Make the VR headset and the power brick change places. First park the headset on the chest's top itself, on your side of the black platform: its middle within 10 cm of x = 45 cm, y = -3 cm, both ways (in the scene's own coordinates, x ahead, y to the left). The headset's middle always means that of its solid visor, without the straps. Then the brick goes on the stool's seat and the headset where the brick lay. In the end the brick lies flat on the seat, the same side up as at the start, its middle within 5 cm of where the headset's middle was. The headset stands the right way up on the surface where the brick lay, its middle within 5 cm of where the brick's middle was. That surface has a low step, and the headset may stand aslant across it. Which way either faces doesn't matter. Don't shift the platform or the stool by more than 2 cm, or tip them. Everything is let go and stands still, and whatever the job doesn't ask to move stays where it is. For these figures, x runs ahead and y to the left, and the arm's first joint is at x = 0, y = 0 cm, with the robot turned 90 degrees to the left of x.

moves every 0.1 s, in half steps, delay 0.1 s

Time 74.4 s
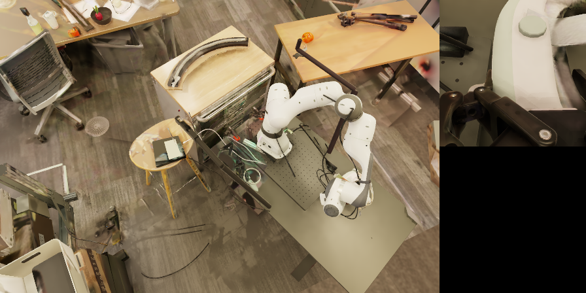C563 R676882383552563557574500432083e646764438

R500506498
hold
hold
hold
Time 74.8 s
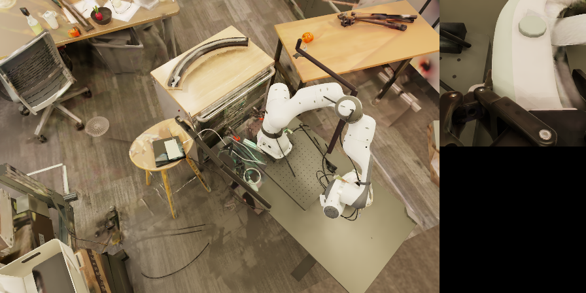C563 R676883383552563558574500433083e646765438

hold
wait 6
R498502500500500500514
R498502500500500500505
R498502500500500500505
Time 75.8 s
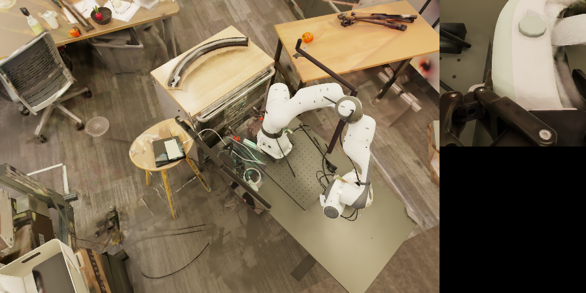C563 R676883383553563558574500433083e646766438

R496502500500500500505
R487486490
R477472479
R466454466
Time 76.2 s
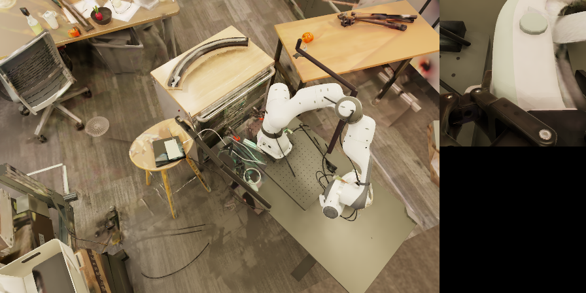C563 R676883382553563557574499433087e646766437

R457442459
R452432456
R452426457
R455416459
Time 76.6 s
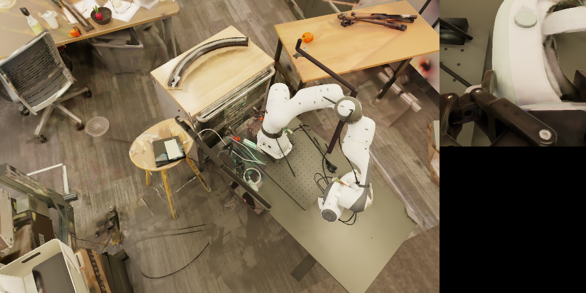C563 R670876375553563557574499432087e645765435

R455408461
R462408466
R466410472
R478432485
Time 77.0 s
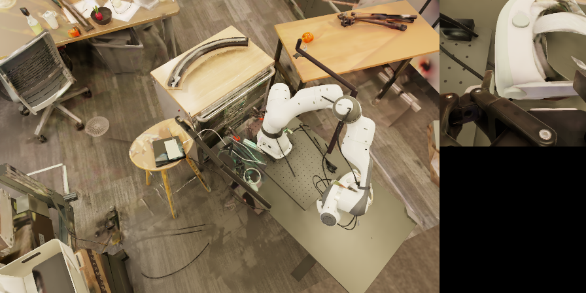C563 R665866369553563557574498433087e642761432

R485454496
R490474503
R493484507505500505500
R493486507505500505500
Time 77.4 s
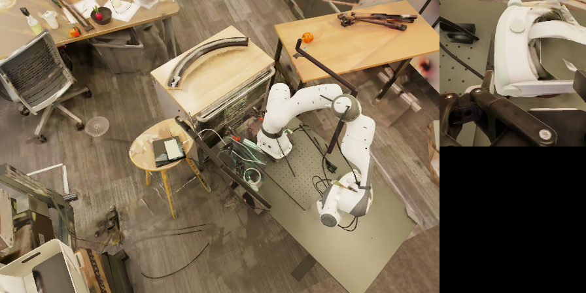C563 R664862368553563557574497433087e640759432

R493486507505502505500
R495484505
R498486502
R498490500
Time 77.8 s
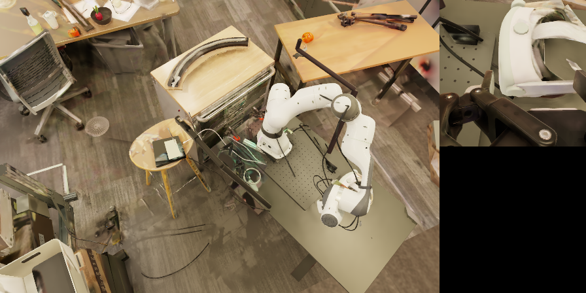C563 R663860369551563558575501433087e640758432

R498496498
R498502498
R498506498
R498508500
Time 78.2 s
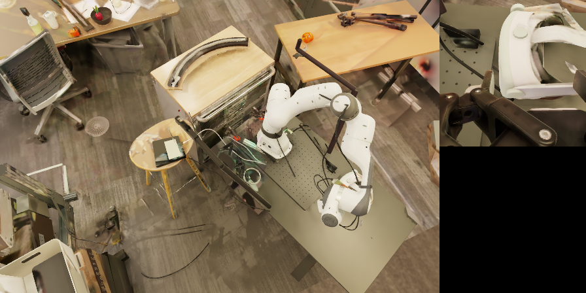C563 R663859368552563558574501433087e639757432

R500508500
R502506500
R502504500
R504502500
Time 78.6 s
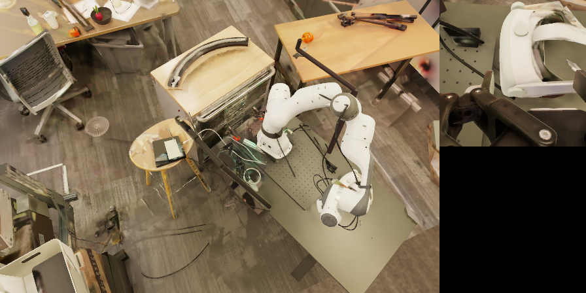C563 R663860368552563558574501432087e639757432

hold
hold
hold
hold
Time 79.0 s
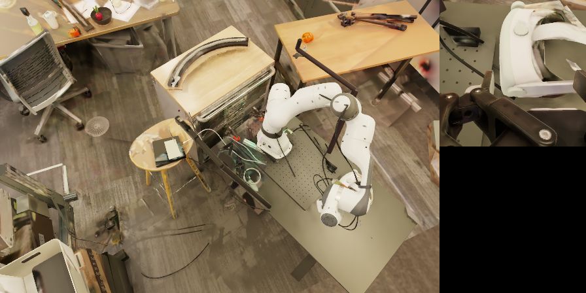C563 R663860368552563558574501432087e639757432

hold
hold
hold
hold
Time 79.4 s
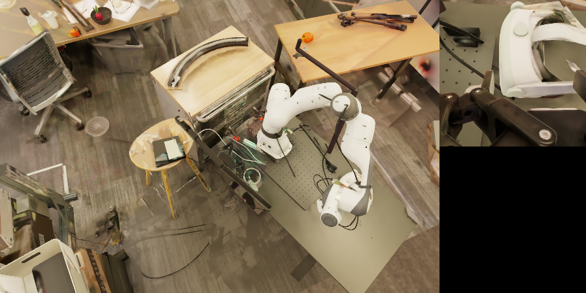C563 R663860368552563558574501433087e639757432

hold
hold
hold
hold
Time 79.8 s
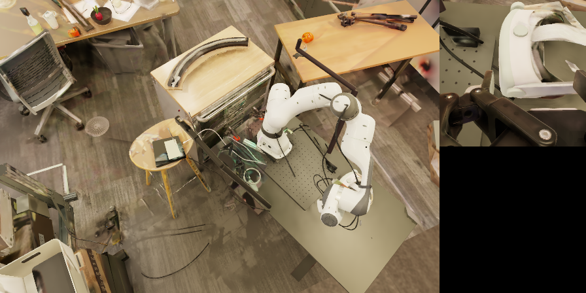C563 R663860368552563558574500433087e639757432

done
